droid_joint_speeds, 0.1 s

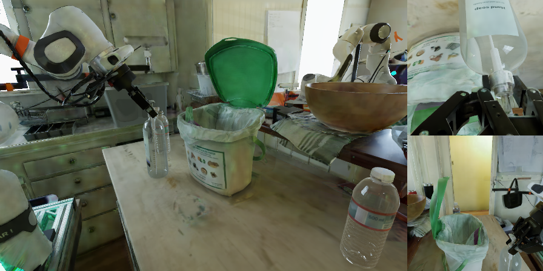R joints -7 -54 41 -165 27 149 14, 386 154 226, 56 -5 -83, 8 100 0, 33. Camera 290 -511 369, 36 87 -33, 92 -39 -3

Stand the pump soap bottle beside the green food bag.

[-0.03, -0.04, 0.04, 0.00, 0.09, -0.03, -0.06, 1.00]
